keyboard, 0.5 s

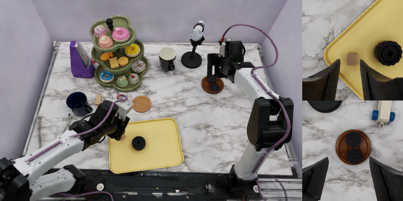R 298 823 639, -3 71 71, 100 0 4, 75. L -127 873 387, 37 75 54, 83 0 -56, 36. Camera 955, 0 86 51, 100 0 0

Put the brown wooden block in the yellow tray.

R> x1 L> a12 r22 w43 i4 q20 l1 z9
